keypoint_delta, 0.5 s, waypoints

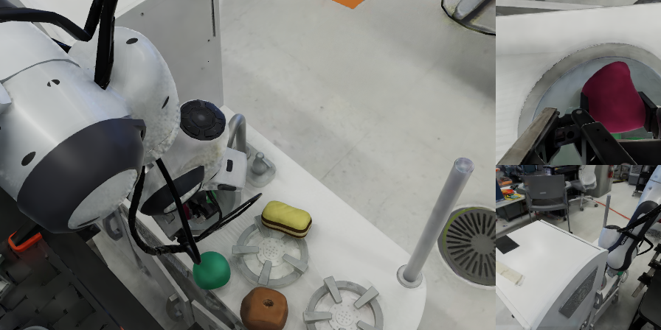R -118 1016 572, -16 97 16, -64 -23 74, 48. Camera 1017, 0 84 54, 100 0 0

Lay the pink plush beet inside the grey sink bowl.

R504518507477491531525509472
